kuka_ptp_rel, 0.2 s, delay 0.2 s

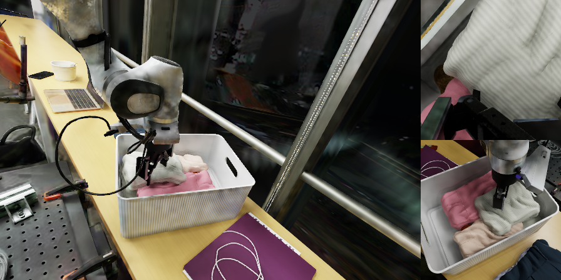R joints 7 21 -2 -131 0 152 63, 529 39 101, 0 0 -100, 86 51 0, 79. Camera 292 -411 548, 60 63 -49, 78 -58 21

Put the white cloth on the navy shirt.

PTP_REL {A1 -0.05, A2 -0.01, A3 0.04, A4 -0.03, A5 0.00, A6 0.01, A7 0.00}
GRIP(34.9)
